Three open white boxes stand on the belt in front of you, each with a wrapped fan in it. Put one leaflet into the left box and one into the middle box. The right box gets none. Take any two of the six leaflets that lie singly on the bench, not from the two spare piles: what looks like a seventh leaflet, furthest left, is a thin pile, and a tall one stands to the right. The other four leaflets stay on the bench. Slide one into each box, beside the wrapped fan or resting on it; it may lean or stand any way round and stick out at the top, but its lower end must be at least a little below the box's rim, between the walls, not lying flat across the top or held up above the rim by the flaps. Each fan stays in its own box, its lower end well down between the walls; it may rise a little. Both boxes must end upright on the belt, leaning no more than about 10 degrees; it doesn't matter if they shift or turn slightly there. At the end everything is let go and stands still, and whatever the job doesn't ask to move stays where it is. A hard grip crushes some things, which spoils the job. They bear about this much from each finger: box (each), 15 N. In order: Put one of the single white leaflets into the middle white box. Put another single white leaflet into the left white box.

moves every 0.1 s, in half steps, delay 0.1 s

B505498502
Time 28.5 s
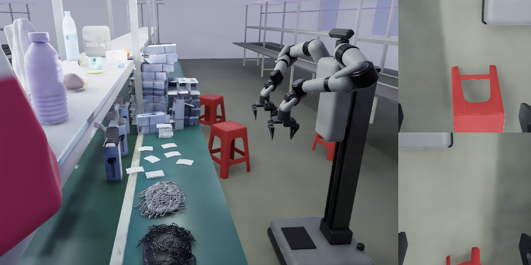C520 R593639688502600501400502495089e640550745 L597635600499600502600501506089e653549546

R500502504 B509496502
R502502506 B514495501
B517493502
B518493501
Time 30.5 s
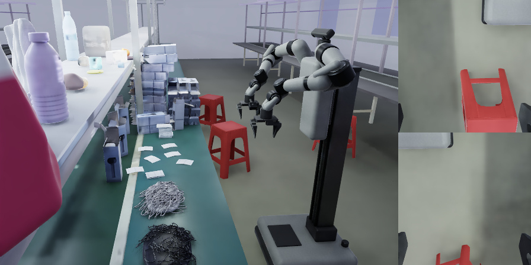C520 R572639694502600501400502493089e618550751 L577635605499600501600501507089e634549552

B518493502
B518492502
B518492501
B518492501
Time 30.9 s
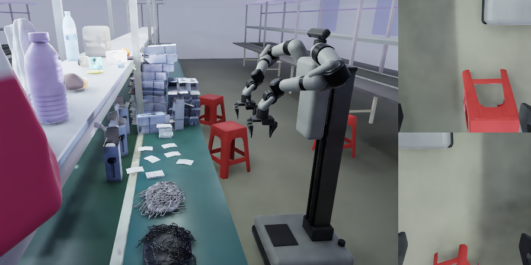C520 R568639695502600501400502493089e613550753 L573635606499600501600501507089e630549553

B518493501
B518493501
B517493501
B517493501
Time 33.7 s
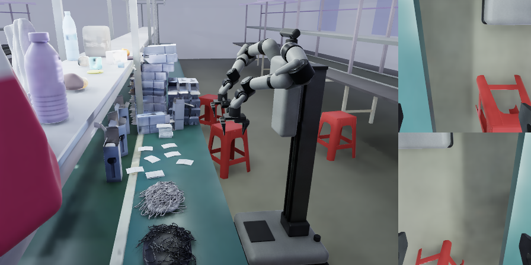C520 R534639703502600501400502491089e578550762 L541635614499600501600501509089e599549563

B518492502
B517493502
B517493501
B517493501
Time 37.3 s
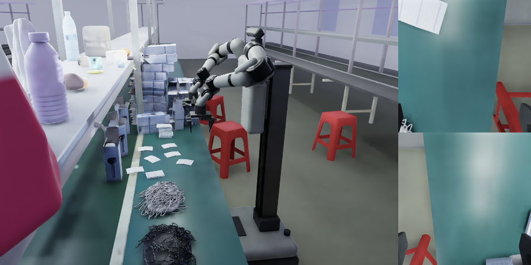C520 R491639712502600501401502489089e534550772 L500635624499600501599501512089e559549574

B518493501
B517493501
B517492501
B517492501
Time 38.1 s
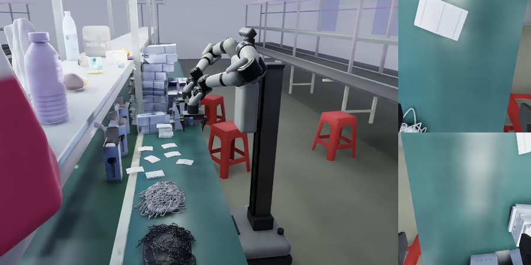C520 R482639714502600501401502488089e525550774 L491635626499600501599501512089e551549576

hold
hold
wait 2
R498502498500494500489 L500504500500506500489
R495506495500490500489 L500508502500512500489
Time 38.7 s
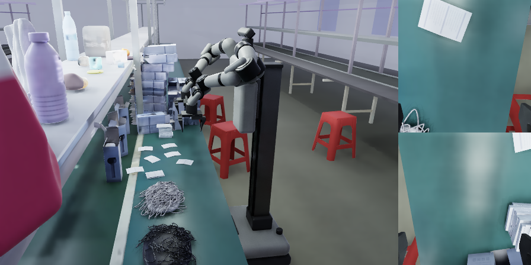C520 R480639715502600501401502488086e523550775 L490635627499600502599501512087e550549577

R491512491500478500494 L500514502500522500495
R485514488500468500500 L500520500498530500500
R488518482498462500500e488488486 L500522500498536500500e497480510
R486518482500462500500e486488484 L500522500498538500500e495478509
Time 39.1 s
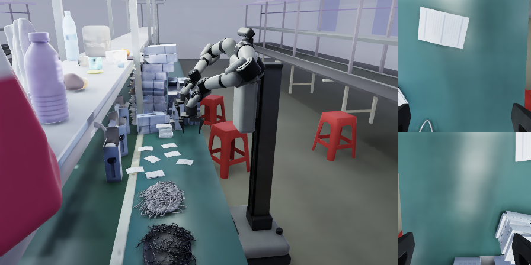C520 R480643713503600501405503468078e522550774 L491640628501600502600500490077e550549577

R478514483500462502500 L488516500497540504500
R475510478497460504500 L485516506499540504500
R484518484500462500500 L496522503498538500500
R484520484500462500500 L502526502498540498500
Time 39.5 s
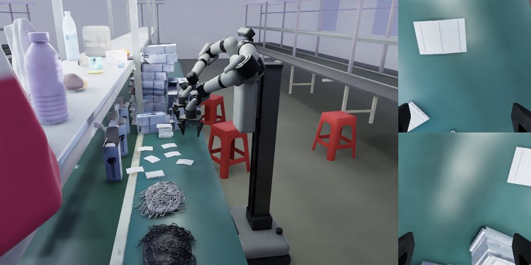C520 R476646711501600501415502447078e520550772 L489643629498600502594502466077e549547578

R486520482500460500500 L501526504498540500500
R488520482500460500500 L499526504498538500500
R488522482500462500500 L503528504498540498500
R488524482500462498500 L501526504498540498500
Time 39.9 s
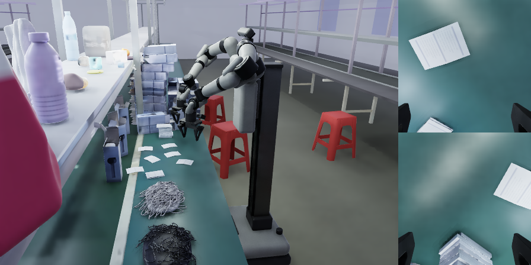C520 R473650707500600500436500423078e517552770 L488648630499600501578502437077e547549579

R488524482500460498500 L501526504500538498500
R488522482500460500500 L499526506500540500500
R488522482500462500500 L497526506500540502500
R487522480500462500500 L497524510500540500500
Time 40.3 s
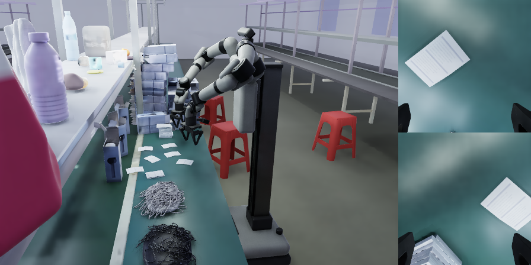C520 R470655705501600501459502409078e513556767 L489653630500600500557500418077e543551580

R485522478498462502500 L497526510500538500500
R487522478498460500500 L497526510502540500500
R489524478500460500500 L497524510502540500500
R487522478498462500500 L495524509502538502500
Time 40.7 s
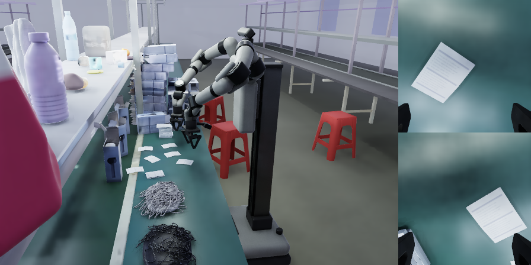C520 R467659702500600502485502401078e508560763 L489658631501600500531500405077e539554581

R489522474498462500500 L494524511502540500500
R487522478500462502500 L497524510500540500500
R489522476498462500500 L495522509500538500500
R491520479498466500500 L498520512502534500500
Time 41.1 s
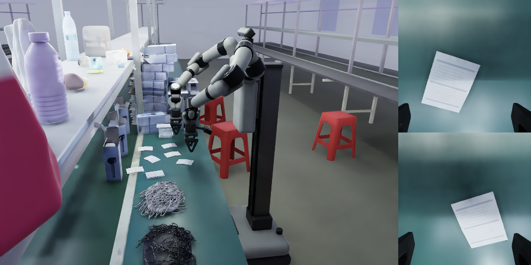C520 R465663699499600501509501400078e505563758 L489662632501600499507499400077e535557583

R492514485498476500500 L497516508502524500500
R498512486498480498500 L499512506502518500500
R495510489500482500500 L497510506502518500500
R495510489500484500500 L497510506500516500500
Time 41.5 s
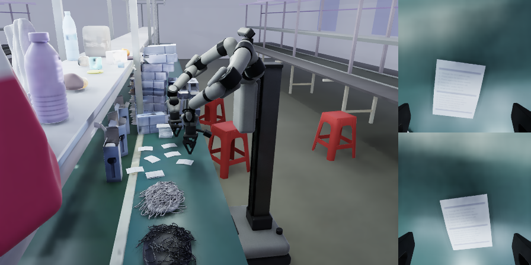C520 R463666697499600500527501404078e502566754 L489666633501600500488500401077e532560585

R497510490500486500500 L497510506500514500500
R495508491500488500500 L499508504502512500500
R497508492498488500500 L499508504502512500500
R497508490498486500500 L498508502500514500500
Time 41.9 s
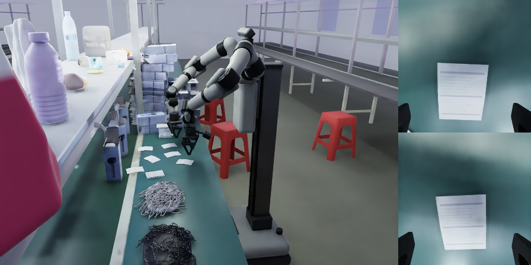C520 R462667695499600500536500407078e500568752 L488667634500600500479500402077e530561586

R499506494500492500500 L499506504500508498500
R501502494 L499502504
hold
hold
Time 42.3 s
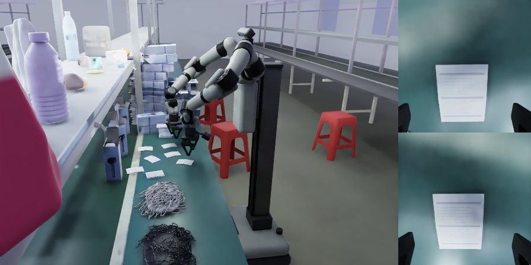C520 R462668695499600500539500408078e500569751 L488668634500600499475499403077e530562587

hold
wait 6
R496518501 L498518502
R492536503 L494534501
R493546505500498498500 L494544503
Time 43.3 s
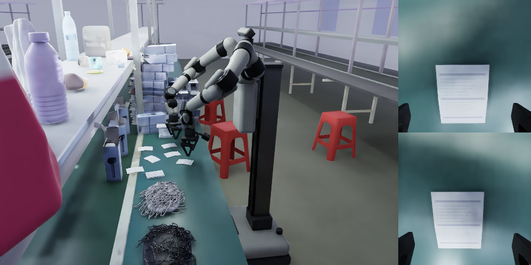C520 R460671695498600500539501408078e499571750 L488671634501600500475500403078e529564587

R497542504 L493540505502498502500
R496534499 L493534505
R496528499 L496526503
R500518502 L494516501
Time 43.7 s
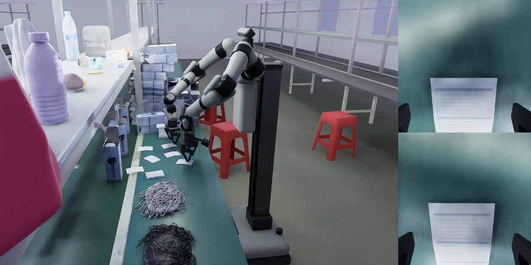C520 R459677695499600500540500408078e499575747 L487677634501600500476501403078e527569589

R502514502 L494512503
R500514502 L494514501
R500514502 L496514499
R502514502 L498512502
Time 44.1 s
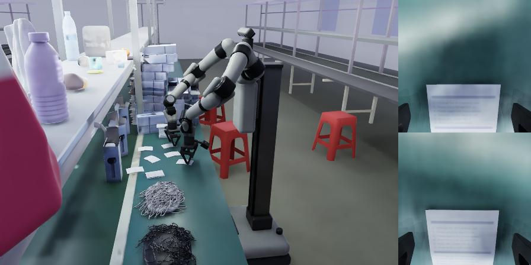C520 R459681695499600500540500408078e499577746 L487681635501600500476501403078e527571590

R500510502 L496508501
R500510502 L496508499
R498510500 L496510499
R500510500 L496510499
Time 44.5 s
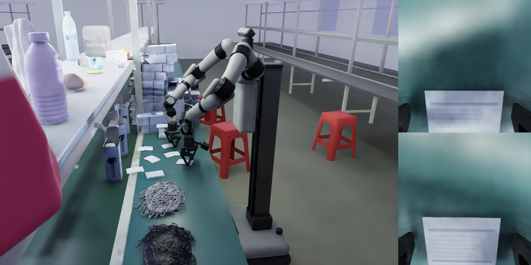C520 R459682695499600500540500408078e499578745 L487682635501600501476501403078e526572590

R500506502500498500495 L496504501500500500495
R502506502500498500495 L496504501500500502495
R501506504500500500492 L498506502500500502492
R501506506502500500492 L497504504500500502492
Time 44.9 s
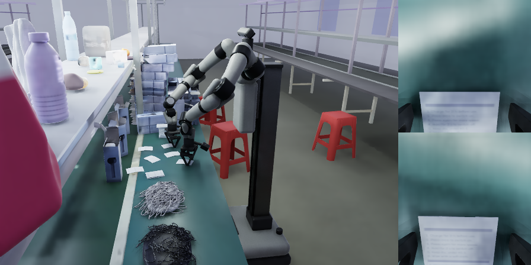C520 R459682694499600499541500409072e498579745 L486682634501600500476500403072e526572590

R501506504502500498492 L497504506502500502492
R501504504500500498492 L499504508502500502492
R501506504500500500492 L499504508502500500492
R501506506500502500492 L501504508502500500492
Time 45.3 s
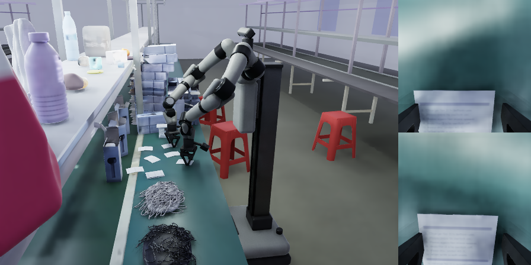C520 R459682694500600499541500409059e498579744 L486683633500600500476500403060e527572590

R501504504500500500492 L503502508502500500492
R501504504500500500492 L503500508502500500492
R501504504500500500492 L503502506502500500492
R504504503500500500495 L503502506502500500492
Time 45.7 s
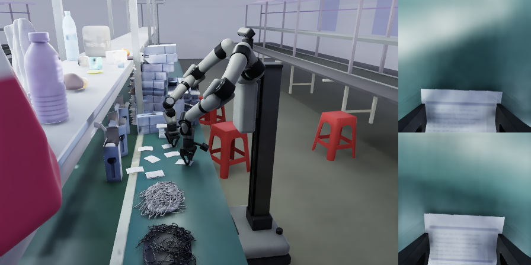C520 R459682694500600499542500409052e498579744 L485683633500600500477500403052e527573590

R504504503500500500495 L503502506502500500495
R502504502500500500506 L503502506502500500495
L503502506502500500506
L503502506
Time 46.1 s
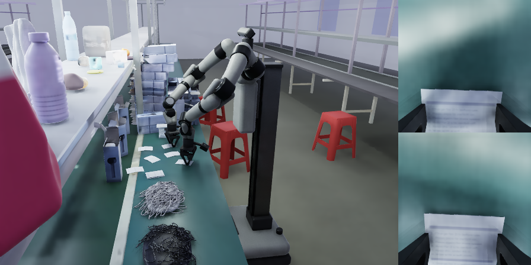C520 R459682694500600499542500409051e498579744 L485683633500600500477500403051e527573590

R502504502 L503502506
R502504502 L503502506
R502504502 L503502506
R502504502 L503502506
R502504502 L503502506
R501504504 L503502506
R501496504 L503492506
R501486504 L503484506
R496460499498510502500 L496460497499490504500
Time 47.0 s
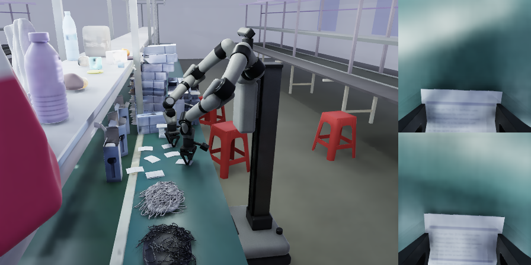C520 R459682694500600499542499409051e498578745 L486682634500600501476501403051e527572590

R490436499495518503500 L488438482497478508500
R469418502493524509500 L476424468494470513500
R465414505490528511500 L475424464496464514500
R471436506491530509500 L479444465498462514500
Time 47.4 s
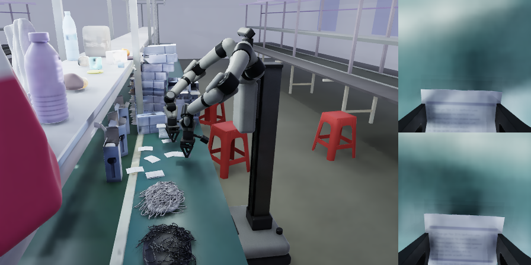C520 R458672692498600494530495405051e500573750 L483670634494600502492502400051e531565586

R473456506491532507500 L478462467498462514500
R475468503489530507500 L480474467498462512500
R476470499487530506500 L482476471500464512500
R476470499485530504500 L482478471500464512500
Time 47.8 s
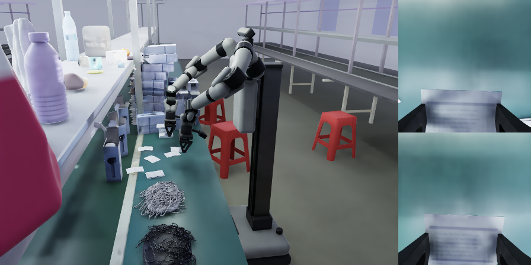C520 R454664693491599488510489401051e502568756 L478663629484599500518503402051e537559582

R478472499485530504500 L484480471502462512500
R480474499486530502500 L486480472505462511500
R482476498486530502500 L488480470505464511500
R478474497484530502500 L484478471504464513500
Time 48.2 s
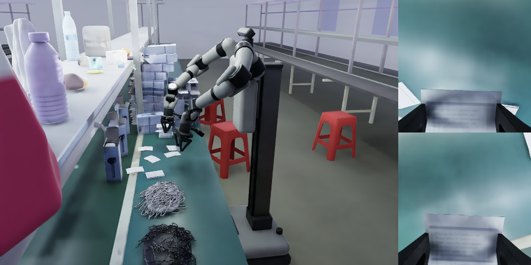C520 R449659692485597480487478403051e505566760 L473658624474596498545511411051e542557579

R480474495482530501500 L483478475506462513500
R480474497482530499500 L483480477511464512500
R482474496482528499500 L481480475511464512500
R478474495482528500500 L481478475510464514500
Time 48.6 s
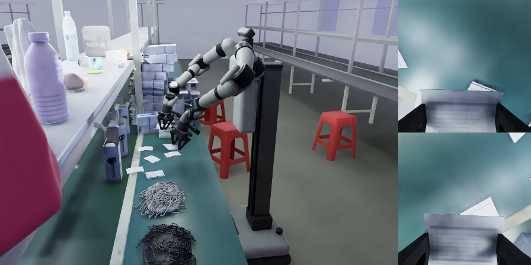C520 R446655691480594473470468410051e507566763 L469654620466594496563520425051e545556578

R480474495482528500500 L483478479512466514500
R480474497482530498500 L483478479514466514500
R480474495480528497500 L483478477514466514500
R478474495480528497500 L483480479514466514500
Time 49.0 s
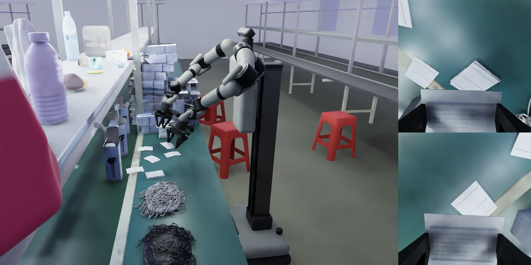C520 R442651690475590465451457424051e509566765 L464649616456590495577535447051e548556577

R482474496480528497500 L483480479514468514500
R490482499488516498500 L492488487509482507500
R496492501496504499500 L501496494502494502500
R498494502 L504498499
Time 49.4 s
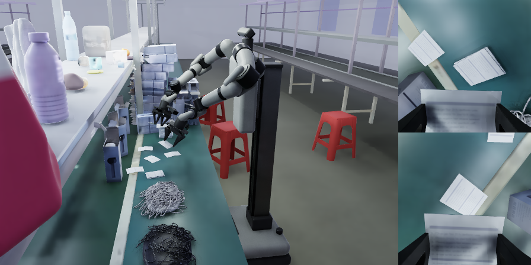C520 R440648690472588461442452434051e510566766 L462647613451587495581543461051e549556576

R498494500
R498494500
R498494500
R498494502
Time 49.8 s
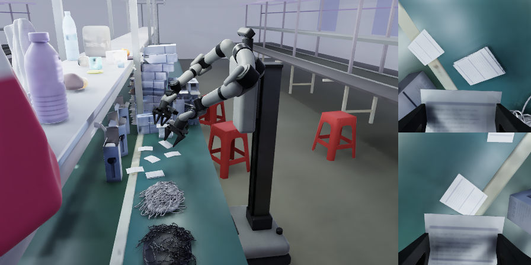C520 R440648690472588461442452434051e510566766 L462647613451587494581543461051e549556576

R498496502
hold
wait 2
R492490497492512499500 L491492493507486505500
R484482496484522498500 L482484483514474512500
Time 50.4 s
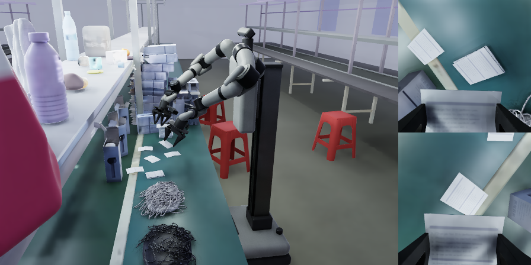C520 R439648690471587461440452436051e510566766 L462646613451587494582544463051e549556576

R478478495480526497500 L478480481518470515500
R484486498481524493500 L483484479518468515500
R488488496481524493500 L482486481520470515500
R486486498479524493500 L482486483520470513500
